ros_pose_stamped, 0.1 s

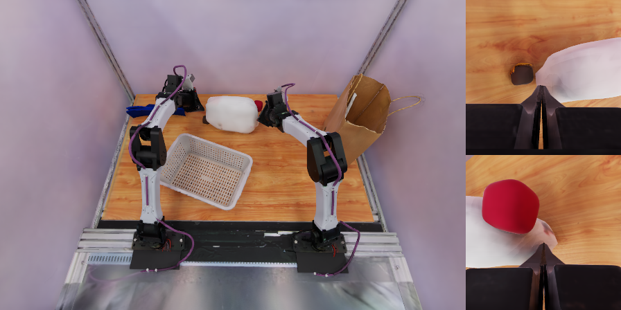R 530 -96 101, 72 23 -65, -17 -86 -48, 0. L 584 175 112, 59 -49 -64, -20 -86 48, 0. Camera -172 12 954, 51 1 -86, 1 -100 -1
right_pose: {position: {x: 0.5300, y: -0.0959, z: 0.1008}, orientation: {x: -0.892, y: 0.175, z: -0.365, w: 0.198}}
right_gripper: {position: 0.0000}
left_pose: {position: {x: 0.5841, y: 0.1752, z: 0.1121}, orientation: {x: 0.905, y: -0.012, z: 0.329, w: 0.268}}
left_gripper: {position: 0.0000}

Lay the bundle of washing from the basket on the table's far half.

right_pose: {position: {x: 0.5297, y: -0.0669, z: 0.1131}, orientation: {x: -0.885, y: 0.157, z: -0.365, w: 0.244}}
left_pose: {position: {x: 0.5700, y: 0.1462, z: 0.1074}, orientation: {x: 0.903, y: -0.025, z: 0.303, w: 0.303}}
